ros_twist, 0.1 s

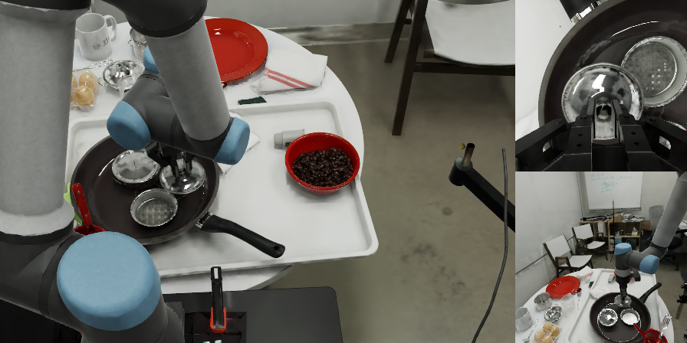R 424 -51 108, 0 1 -100, -31 95 1, 15. Camera -393 -163 1084, 63 -3 -77, -5 -100 0

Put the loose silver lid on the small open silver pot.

twist: {linear: {x: -0.032, y: 0.031, z: 0.001}, angular: {x: 0.00, y: 0.00, z: 0.00}}
gripper: {position: 0.000}
